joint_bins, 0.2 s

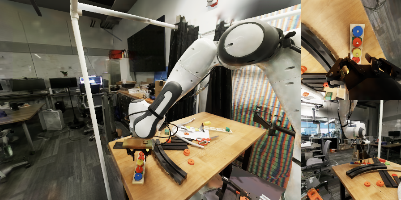R joints 6 28 10 -118 -10 147 69, 577 163 45, 1 0 -100, 72 70 1, 59. Camera 128 480 524, 72 -65 -24, -68 -73 -3

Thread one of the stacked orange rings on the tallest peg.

121 115 127 116 132 128 119 180
